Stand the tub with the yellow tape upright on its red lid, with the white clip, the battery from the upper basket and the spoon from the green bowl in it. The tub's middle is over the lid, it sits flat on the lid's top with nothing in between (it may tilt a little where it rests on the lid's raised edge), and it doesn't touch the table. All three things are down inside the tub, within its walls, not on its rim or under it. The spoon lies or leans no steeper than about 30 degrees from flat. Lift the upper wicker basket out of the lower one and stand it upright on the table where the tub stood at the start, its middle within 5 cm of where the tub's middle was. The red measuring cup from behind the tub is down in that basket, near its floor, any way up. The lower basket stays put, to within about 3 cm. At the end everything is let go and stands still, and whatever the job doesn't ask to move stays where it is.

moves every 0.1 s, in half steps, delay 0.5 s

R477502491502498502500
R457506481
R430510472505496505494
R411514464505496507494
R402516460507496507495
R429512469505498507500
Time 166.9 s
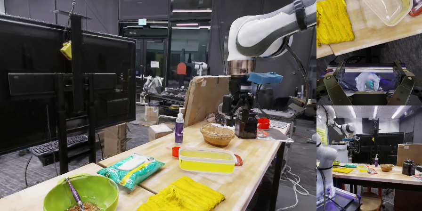C510 R568545415504600498580498559088e637460322

R428512471505500507500
R424512471504500509500
R411514464504498509500
R429512469503500507500
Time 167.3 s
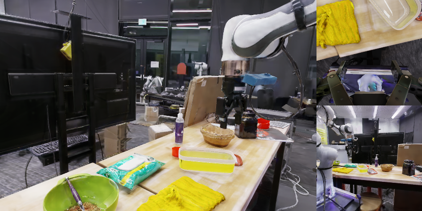C510 R559546411502600501578498562082e637460322

R427512469503498507493
R420510470503498507493
R409510465504498509494
R424506473503500507500
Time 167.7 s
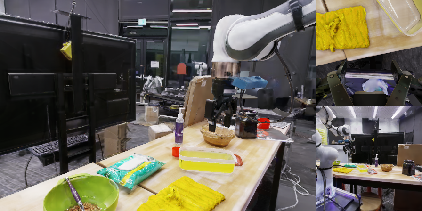C510 R548548407499600504577498564082e635459324

R420506472503500507500
R414504471502498509500
R403506466502498509500
R420504472501498506500
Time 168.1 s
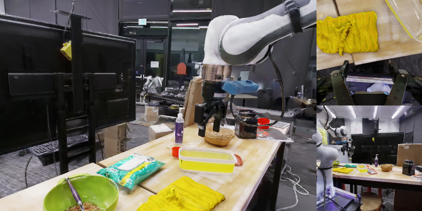C510 R538550402497600507575498566074e633458326

R418506471501498506492
R412506470501498506492
R403506466502498509493
R420504472501500506500
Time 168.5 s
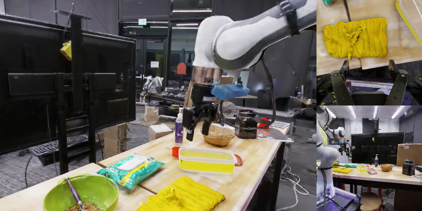C510 R528552398494599509574498567074e630457328

R418506473501498506500
R413506475503498507500
R402506470505498507500
R421506476505498505500
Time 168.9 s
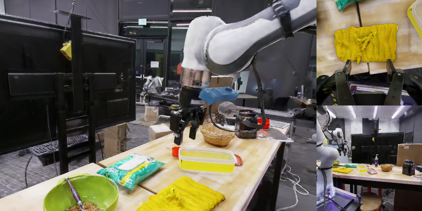C510 R516553392491599511572499569066e625456331

R419506476505498505492
R415506477505496505492
R404506473507496505494
R421506478505498503500
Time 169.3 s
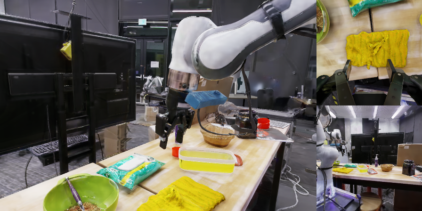C510 R505555387487598512571501570066e619455335

R417508477505498505500
R413508476505498505500
R402508472505496507500
R419506476503498505500
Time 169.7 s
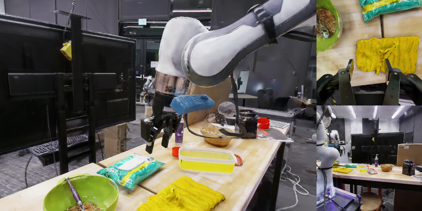C510 R495556383484598514569500572059e613455338

R415506475503496505492
R411508476505496507492
R400508470507496507493
R417506475503498507500
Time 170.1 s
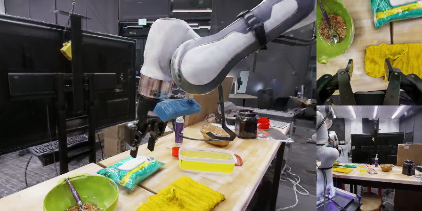C510 R486557379482597517568500573059e607456342

R414510473503498507500
R409514476505496507500
R399516474507496507500
R417514477503498507500
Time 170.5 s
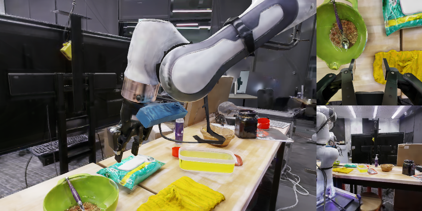C510 R475559375479596519566500575051e600457347

R423532487501498504495
R431542498501500504495
R436548504
R440548504
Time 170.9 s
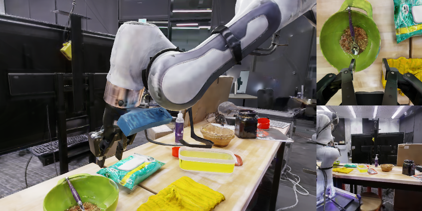C510 R465560371477595521564499577051e593460352

R448536504
R458530506
R465522509
R473518511
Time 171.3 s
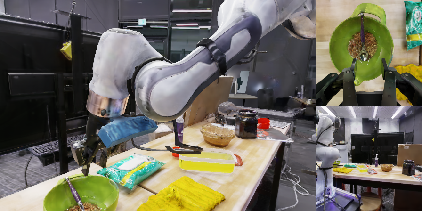C510 R456567368475595521563500578046e584464357

R477516512
R478516510
R480514510
R480516510
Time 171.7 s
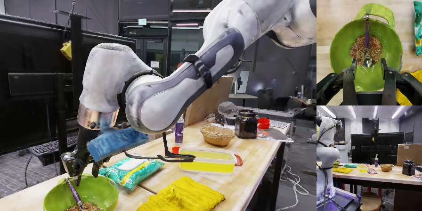C510 R452572368475595520563500578046e579467360

R480512508
R482506509
R484500507
R484496507
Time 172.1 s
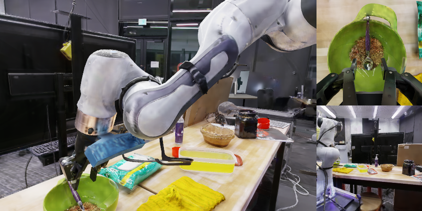C510 R451575369475595520563500578046e577469361

R486496507
R487496505
R489498504
R491500502
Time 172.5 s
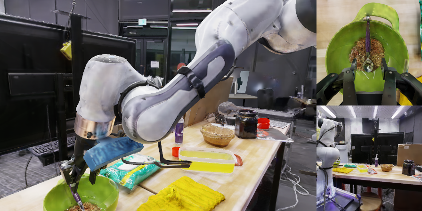C510 R451577369475595520563500578046e576470362

R496500501
hold
hold
hold
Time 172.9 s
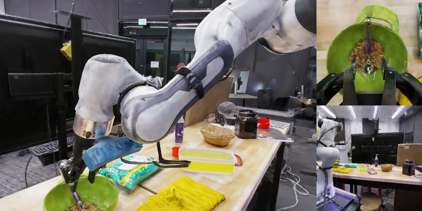C510 R449576370474594521564500577046e575470362

hold
R493522505
R488542508
R486548509
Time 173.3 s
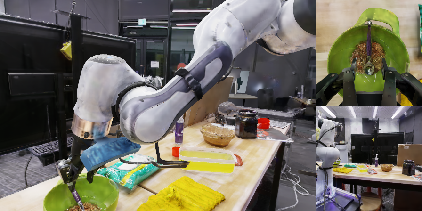C510 R449576370474594521564500577046e574471362

R482552507500498500500
R482546507
R482536507
R485530505
R487522504
R489514502
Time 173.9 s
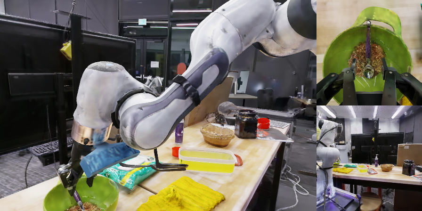C510 R447583372474594522563500577046e572473363

R491514502
R491514504
R491516504
R493516505
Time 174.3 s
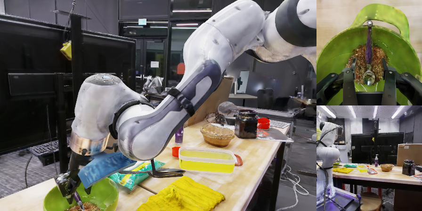C510 R446587372474594522563500578046e569476364

R493512503
R496506501
hold
hold
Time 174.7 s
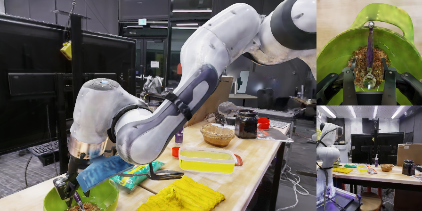C510 R445590373474594522563499578046e567478365

R498498502500500500460
R498498502500500500460
R500500502500500500460
R500500500500500500467
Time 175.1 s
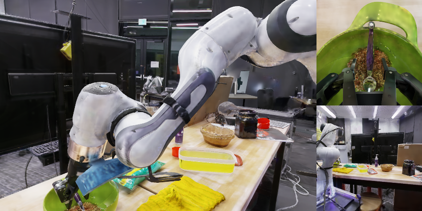C510 R444591373474594522563500578046e566478365

R500500500500500500477
R500500500500500500485
R500500500500500500486
R500500500500500500486
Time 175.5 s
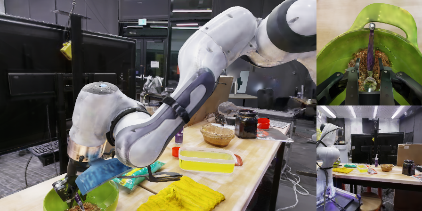C510 R444591373474594522563500578019e566478365

hold
hold
hold
hold
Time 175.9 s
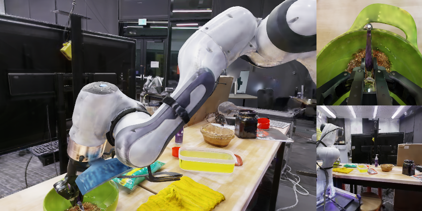C510 R444591373474594522563500578015e566478365

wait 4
R500480500
R500460500
R502424498
R507392497
R515370495
R523358496499498494490
R527378497499498494490
R529402498498496491490
R529442498498496491490
R527472497496496491490
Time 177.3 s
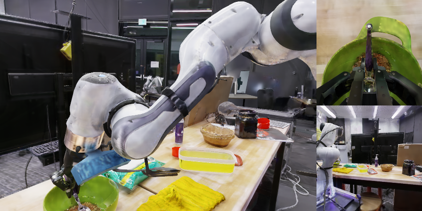C510 R441580373471593522564501577015e569476363

R525492499496496491490
R523498496496496491490
R521498496495496493490
R522498494495496493490
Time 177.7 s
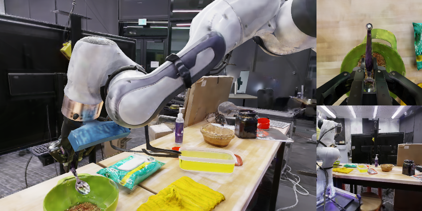C510 R441564373471593523564501577015e574471361

R517496497497498495490
R515496499
R510496500
R509496498
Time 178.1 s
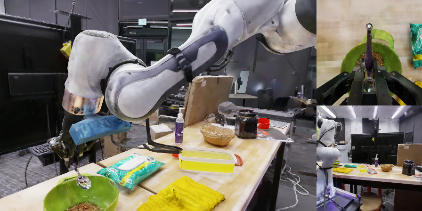C510 R442563373472593523564501577015e575470361

R506498499
R506500499
R504502501
hold
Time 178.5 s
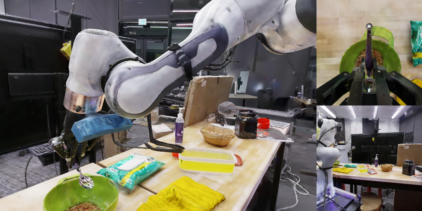C510 R443563373473594521563501578015e575470361

hold
hold
hold
hold
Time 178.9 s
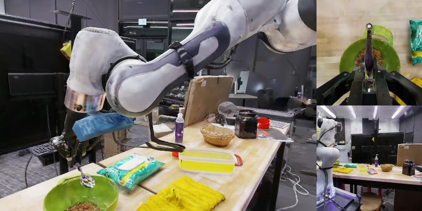C510 R444562373474594521563500578015e576470361

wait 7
R517502516498496498490
R539506530499494496490
R562508545497490493490
R579508555498486491490
R587506556498484489490
R572502539498486491490
R571502533498486491490
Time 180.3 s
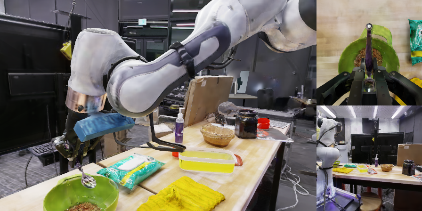C510 R445563374474594521563500578015e577469361

R573504533497484493490
R580508538498482491490
R567506534497484493490
R570504536497486493490
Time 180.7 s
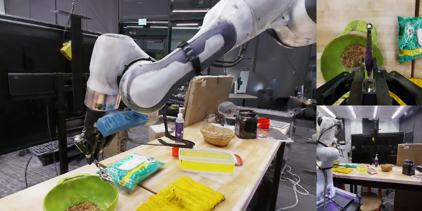C510 R456564384478596518560499580015e583466361

R570504536497484493490
R577504542498482491490
R565502533499484494490
R567504534498484491490
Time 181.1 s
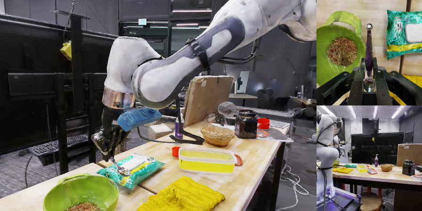C510 R466566391481597515556498583015e588463361

R571504535498484491490
R577504542496484489490
R566502536498486491490
R570502536498486489490
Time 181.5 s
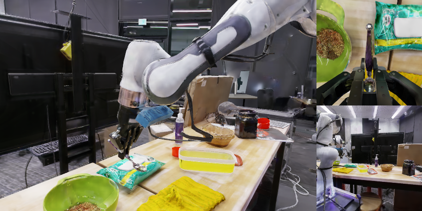C510 R475567398483598513552498586015e593461359

R574502537496484489490
R584504541496482487490
R569500534496484489490
R570500536496484489490
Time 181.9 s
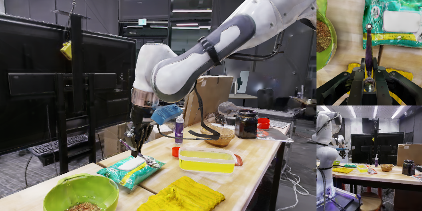C510 R484568405485598511548498588015e597459358

R573500535494484489490
R580502540495482487490
R567500532496486489490
R567502534494484489490
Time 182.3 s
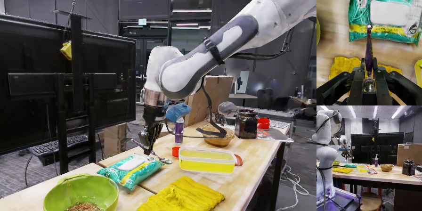C510 R495569412489599509543497590015e600458357

R569502534494484489490
R577502542494482489490
R563500533494484491490
R565502533494484491490
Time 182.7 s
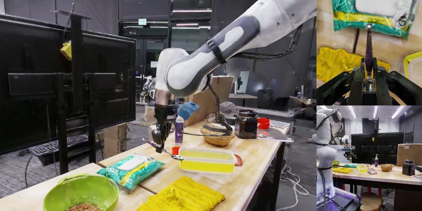C510 R506571420493599507538496592015e602458357

R566502536494484489490
R575502542492482488490
R563500533494484491490
R566500538494484489490
